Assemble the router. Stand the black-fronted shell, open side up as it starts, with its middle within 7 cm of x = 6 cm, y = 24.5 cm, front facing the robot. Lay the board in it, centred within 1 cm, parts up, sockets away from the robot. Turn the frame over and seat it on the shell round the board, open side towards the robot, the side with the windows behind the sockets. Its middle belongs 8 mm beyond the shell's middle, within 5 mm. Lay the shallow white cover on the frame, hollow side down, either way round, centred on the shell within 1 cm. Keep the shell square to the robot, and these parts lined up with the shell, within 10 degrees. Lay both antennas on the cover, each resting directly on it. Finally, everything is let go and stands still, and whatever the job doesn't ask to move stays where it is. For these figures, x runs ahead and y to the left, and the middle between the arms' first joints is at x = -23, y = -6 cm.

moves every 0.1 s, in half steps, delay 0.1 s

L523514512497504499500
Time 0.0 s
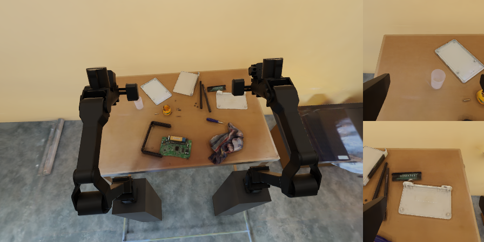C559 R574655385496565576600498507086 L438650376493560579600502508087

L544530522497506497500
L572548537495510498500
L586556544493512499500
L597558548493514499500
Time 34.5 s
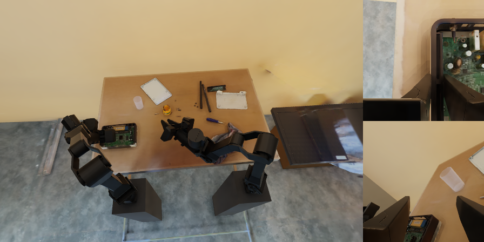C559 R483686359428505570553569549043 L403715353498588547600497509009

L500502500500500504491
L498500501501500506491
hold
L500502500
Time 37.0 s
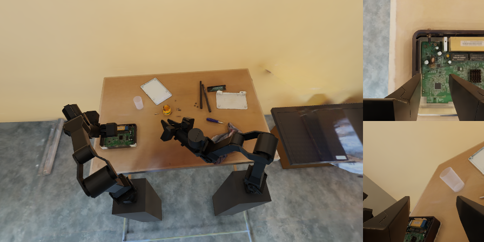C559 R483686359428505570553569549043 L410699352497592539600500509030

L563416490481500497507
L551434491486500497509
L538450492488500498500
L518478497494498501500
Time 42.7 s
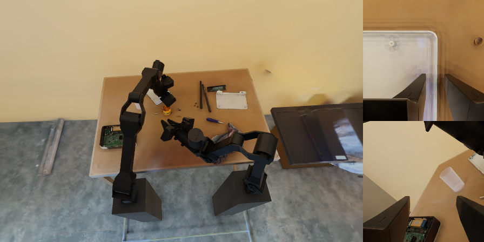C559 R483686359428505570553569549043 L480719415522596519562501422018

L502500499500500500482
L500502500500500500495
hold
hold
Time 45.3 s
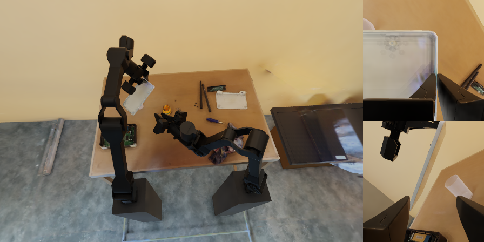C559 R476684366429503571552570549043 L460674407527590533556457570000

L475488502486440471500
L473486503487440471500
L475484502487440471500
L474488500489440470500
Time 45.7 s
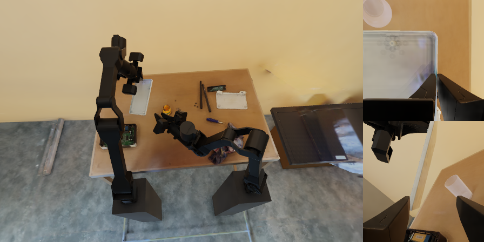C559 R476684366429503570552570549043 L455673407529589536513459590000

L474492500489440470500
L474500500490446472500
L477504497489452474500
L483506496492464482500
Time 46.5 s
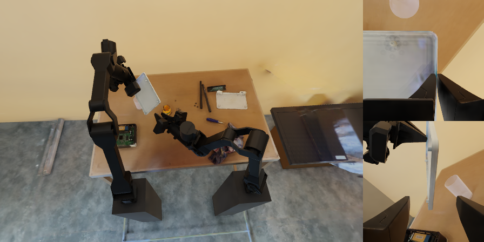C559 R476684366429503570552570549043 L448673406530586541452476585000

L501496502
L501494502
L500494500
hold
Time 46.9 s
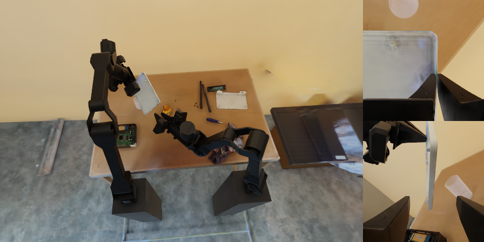C559 R476684366429503570552570549043 L448673406530586542453476585000

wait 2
R488500514501500502492
R477500527501500502492
R467498534501500502494
R465500535
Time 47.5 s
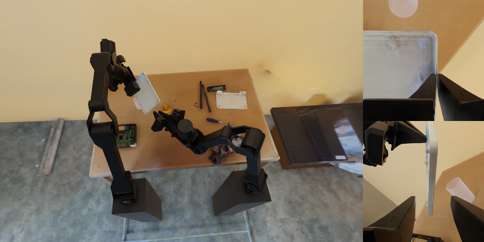C559 R473684370429502571552570550032 L448673406530586542453475585000

R468502531499500498492
R471500528
R483502516500500500473
R493502505500500500480
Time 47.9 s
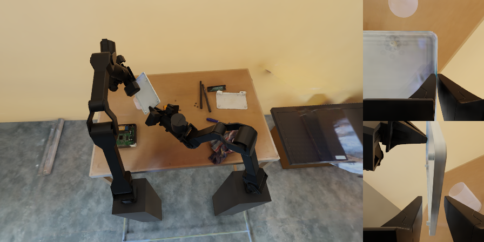C559 R467684376429503571552570549015 L448673406530586542453475585000

R501502502502500499491
hold
hold
hold
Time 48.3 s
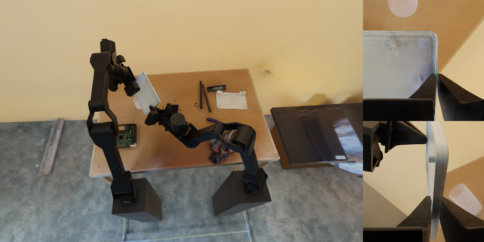C559 R466684376429502571552570550005 L448673407530586542453475585000

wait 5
L502500499500500500514
L500500500500500500512
L500502500500500500510
R499496498
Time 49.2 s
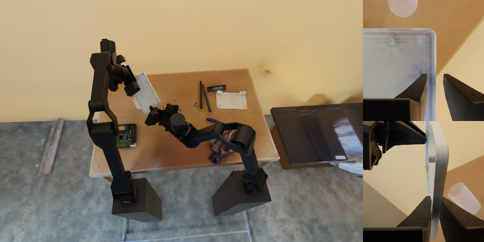C559 R466684376429503571552569550005 L448673407530586542453475585014

R500496500
hold
hold
L489478485501500502507
L482452473501500502507
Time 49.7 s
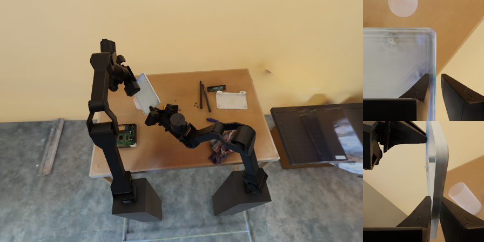C559 R466684376429503571552569550005 L448672406530586542453475585013

R497498497505498491496 L477440456505512511510
R491496493513496484496 L475446447510524519506
R485498489525494472496 L475460441516538532500
R481496486532492463496 L474468439518546538500
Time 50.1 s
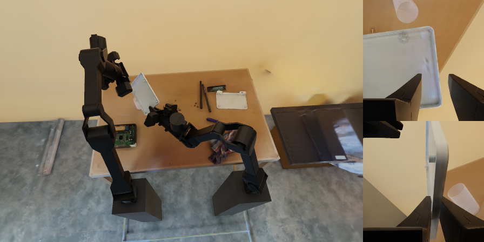C559 R465684375428504570556562555005 L443661397527586543465467588026

R475496482542488451496 L473474437515550541500
R470496480548484445496 L474476435516550543500
R466498477556482442496 L471478432514550544506
R466500477557480441496 L471480432512550543506
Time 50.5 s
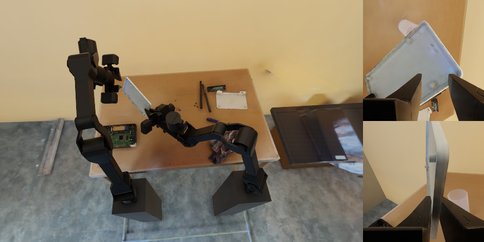C559 R461683372423509564564521574005 L438656385519587545508452588026

R466502476561478444496 L471486432510550544518
R465506474561476444496 L473490431508550544514
R465510478562476447496 L473492431507552543520
R464514476562474447496 L474494433505552543512
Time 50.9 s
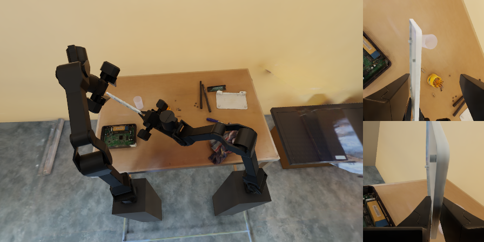C559 R454683368418515555548465581005 L432652371511588547551455573050

R466516477563472449496 L474500433504552544507
R466516477565472453496 L474500433504552544500
R466522477567470454496 L473506431501552543500
R466526477567468454496 L475510430498552542500
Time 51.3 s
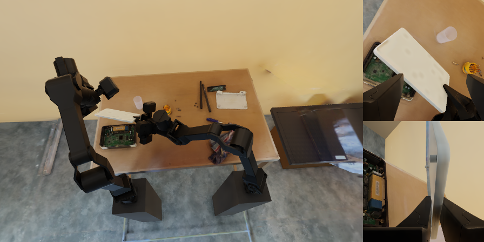C559 R448686363413522545512422561005 L426651358503588548585472545061

R466524477565468459496 L477516436497546538500
R469524478560468463496 L479518441497542534500
R471518482551472472496 L484514457498530525500
R475514487544476477496 L489510470499522518500
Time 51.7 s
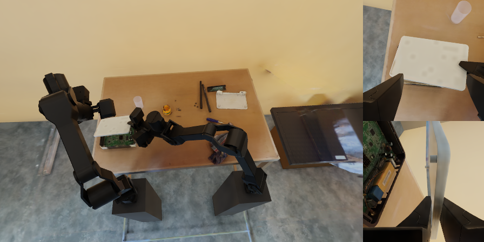C559 R441690359411528535478405521005 L422653346497588547599495516061

R483512492532484484496 L496504486499510509500
R488508492523488488496 L498500494
R495506498510494493496
R497502499
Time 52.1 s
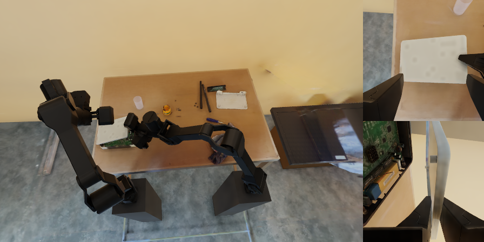C559 R438692357410531530467406498005 L421654343496588547600500509061

hold
hold
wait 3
R500516504
R498532505498500501496
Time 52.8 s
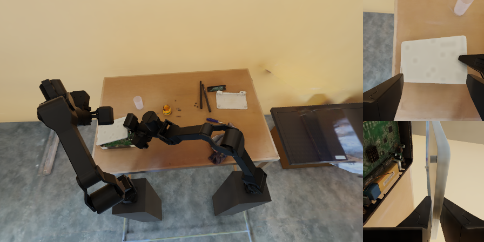C559 R438692357410531530467406497005 L420654343496588547600500509061

R498538510
R498536505498500501496
R500524504498500496514
R500516500499500492512
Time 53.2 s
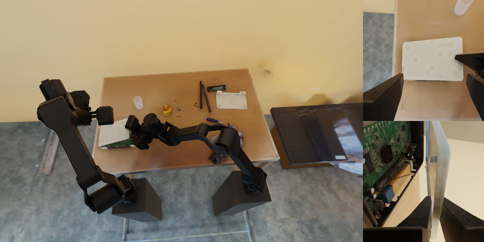C559 R437699358410531530467406498005 L420654343496588547600500509061

R498506501501500487526
R498506501501500482511
R498506501502500480523
R496510500502500480512
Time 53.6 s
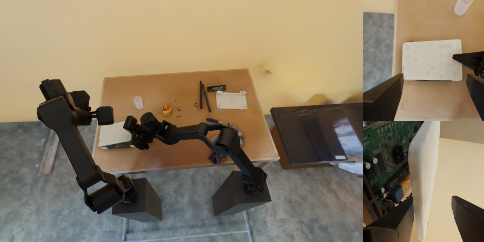C559 R437701358413540529458409498037 L420654343496588547600500509061

R496512500503500481517
R496514500501500482507
R496516500501500487510
R497512499501500491500
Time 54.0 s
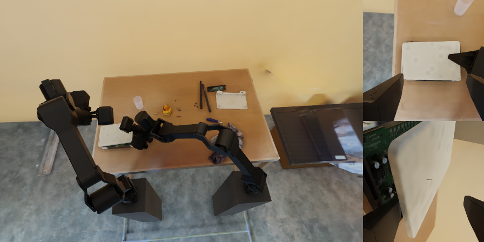C559 R436703358419550530447415497057 L420654343496588547600500509061

R511508500
R525506502
R531504502
R535504505
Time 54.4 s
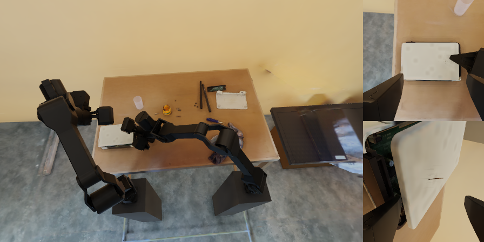C559 R439705358420553530444417497059 L420654343496588547600500509061

R520500502
R507500501
hold
hold
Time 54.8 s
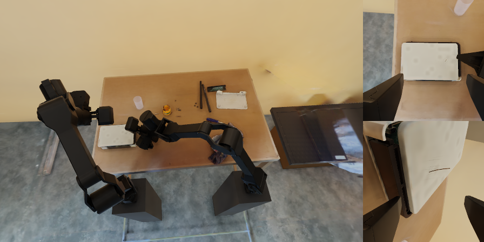C559 R443705359420552530444417497059 L420654343496588547600500509061

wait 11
L487526505496500500500
L475552513489500500500
L458584520480498500483
L449600524476498499483
L444612522473498498475
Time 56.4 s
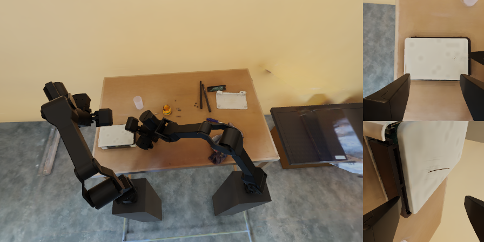C559 R442705359420552530444417497059 L415666346496592539600500509043

L443612520474500500484
L441612521473500498473
L442610522475500498492
L446602521477500497486
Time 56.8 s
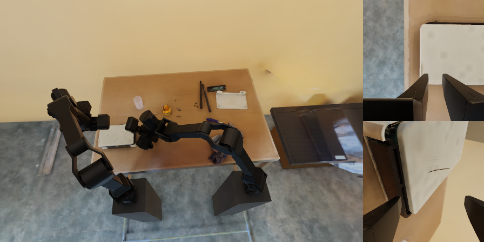C559 R442705359420552530444417497059 L404689350497598522600501509007

L450596519479500496500
L467580514487500499500
L486568508494500501500
L503546503
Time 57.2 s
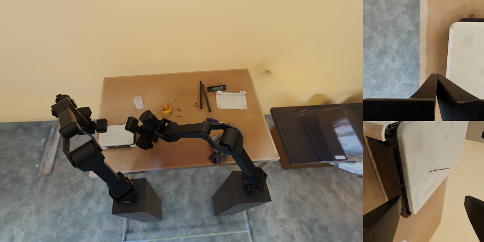C559 R442705359420552530444417497059 L396707353498599510600501509000

L509532501
L513516501
L513506501
L513500501
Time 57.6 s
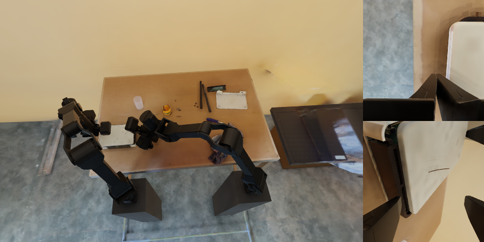C559 R442705359420552530444417497059 L398712353499600510600501509000

L513500499
L506500499
L502500499
hold
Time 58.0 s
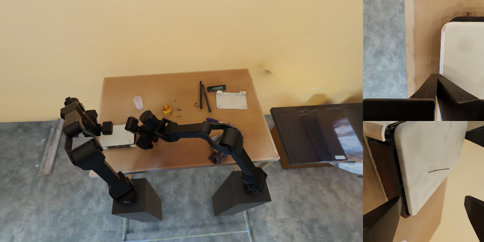C559 R442705359420552530444417497059 L399712353498600510600501509000

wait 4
L504500498
L506502498
L506502499
L505500502
hold
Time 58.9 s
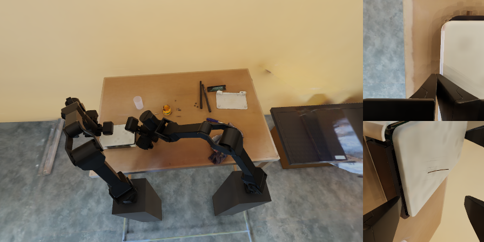C559 R442705359420552530444417497059 L400712353498600509600501509000

hold
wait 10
R512476493 L497476499
R528450488 L497450497
R545452498492512501500 L515420489509500501514
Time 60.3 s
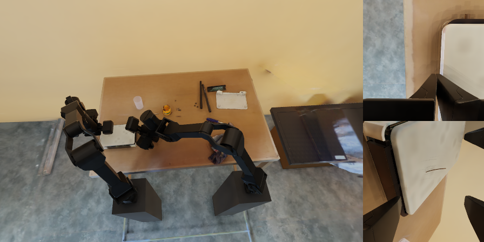C559 R444702358420552530444417497059 L400709354498600510600501509000

R555466511483522505500 L531406480518500501506
R568492527471538508500 L544392477522500501521
R575504538463548511500 L550386474525500502513
R586508548457560516500 L553382475527500502535
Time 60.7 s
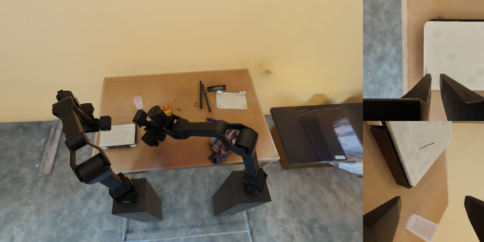C559 R456696361425554537449416518059 L406690350497598521600501509017

R593504554455566521500 L551384476527502502519
R596504557455568526500 L550384474525502502526
R597504554457568527500 L550386474525502502513
R595502555461570530500 L540410476520500500507
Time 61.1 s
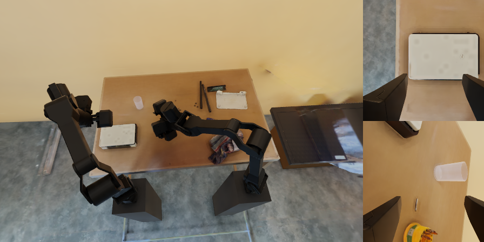C559 R475697372438558552480423561059 L416666346496592539600501509057

R598504556461570530500 L532430482517502499500
R597502554464570533500 L516466491509502501500
R597500554467572534500 L505488496
R597504554472572536500
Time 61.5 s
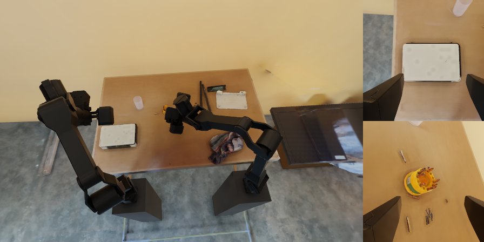C559 R495698383455562564530443576059 L421654343496588548600500508060

R597504554474572537500
R598504556477572538500
R597502554478572540500
R590500553484570539500
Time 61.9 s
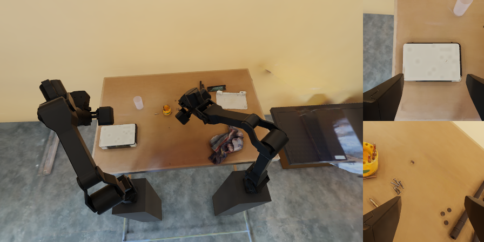C559 R514699393474565571576468557059 L421654343496588548600500508060

R587500552488566538500
R572500546492556532500
R560500539494548527500
R542500528495534519500
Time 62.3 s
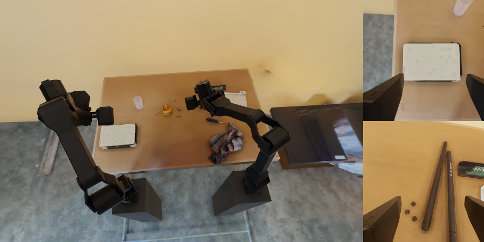C559 R530699402491567574598493519059 L421654343496588548600500508060

R530498520497524514500
R515502509498512505500
R504500505
hold
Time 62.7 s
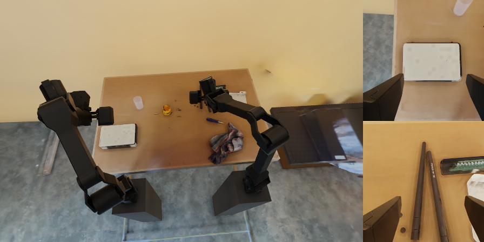C559 R535699405497568573600500504059 L421654343496588547600500508060

hold
hold
R498520516
R498542531501498502500
R497562545
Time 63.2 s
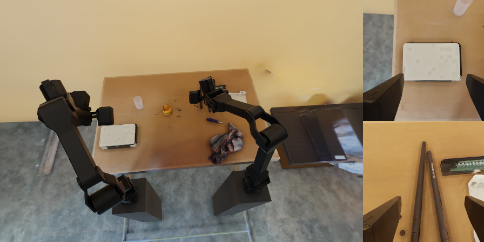C559 R535702407497568574600500504059 L421654343496588547600500508060

R498568551
R497560543
R499548533
R498534520
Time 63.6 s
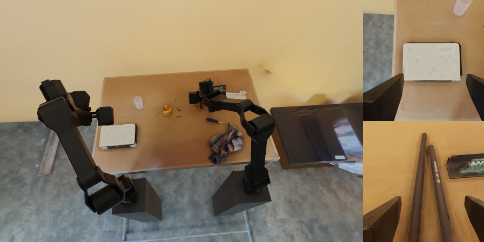C559 R535714416496568573600501505059 L421654343496588547600500508060

R500526515
R499522509
R499524509
R500514504
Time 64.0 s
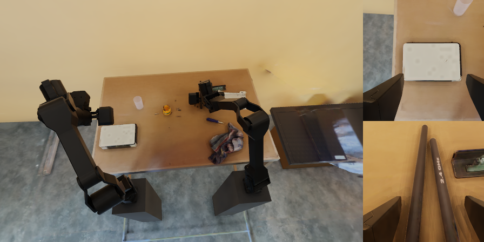C559 R535720418496568573600501505059 L421654343496588547600500508060

R499504503
R500500500500500500500
R500500500500500500500
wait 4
R500500500
R500498500500500500460
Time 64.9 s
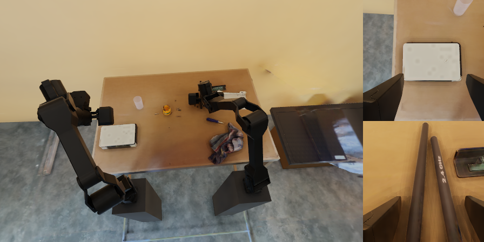C559 R534721419496568574600501505059 L421654343496588547600500508060

R497500499500500500460
R500500500500500500460
R500498500500500500477
R502502499500500500482
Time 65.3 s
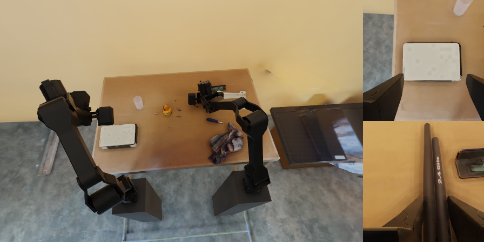C559 R534720419495567574600501505019 L421654343496588547600500508060

R502500499500500500482
R502500499500500500482
R497472493
R491442489
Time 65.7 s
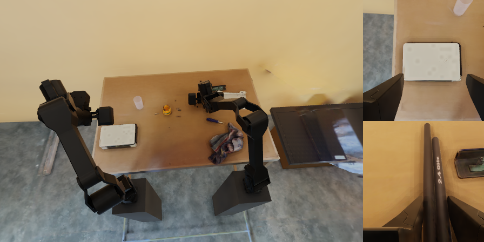C559 R534720418496568573600501505019 L421654343496588547600500508060

R460424472500486500490
R431428455500474500490
R402446439497464499490
R387458435497458499490
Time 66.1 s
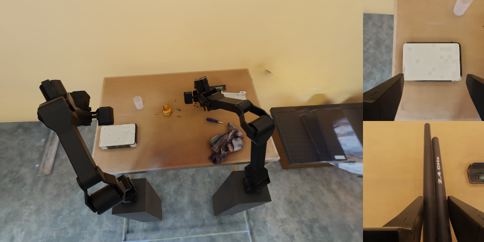C559 R525708412488569572599501516019 L421654343496588547600500508060

R381468431499454498490
R380472432500454500490
R379478430500454500490
R380480432500454500490
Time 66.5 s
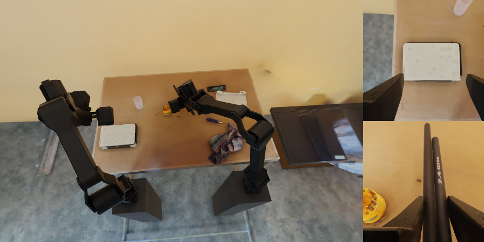C559 R502702398467570563589501546019 L421654343496588547600500508060

R380486432500454500490
R378486433500452500490
R380492432502452499490
R379496430503454501490
